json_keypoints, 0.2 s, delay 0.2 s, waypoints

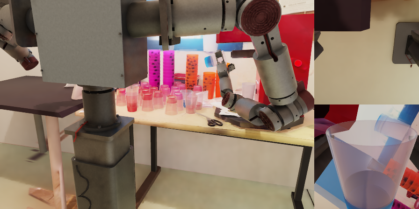R 585 -307 309, 91 19 36, 40 -30 -86, 71. L 308 471 184, -3 1 -100, 0 -100 -1, 82. Camera -682 -428 456, 89 33 -30, 34 -94 -1
{"right": {"points": [475.2, -329.7, 266.0, 566.5, -292.9, 348.2, 603.1, -320.3, 269.8]}, "left": {"points": [311.5, 469.5, 303.9, 307.8, 419.7, 183.5, 307.4, 521.7, 184.5]}}

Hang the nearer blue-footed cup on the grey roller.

{"right": {"points": [513.6, -346.6, 275.7, 607.2, -325.1, 359.3, 639.1, -326.2, 280.8]}, "left": {"points": [311.4, 469.4, 303.8, 307.7, 419.5, 183.3, 307.3, 521.6, 184.4]}}
